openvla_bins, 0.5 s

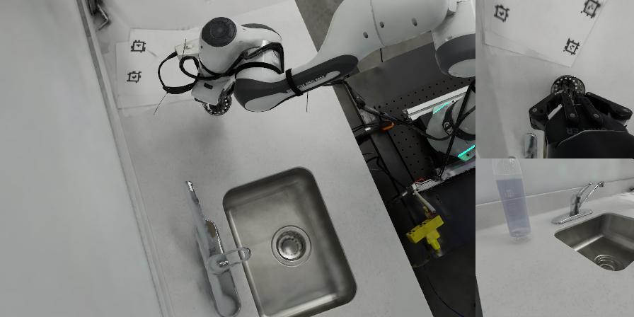R -57 -159 1209, -6 27 96, 92 -35 16, 13. Camera 1193, 0 -29 -96

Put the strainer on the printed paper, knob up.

98 81 143 128 127 129 0
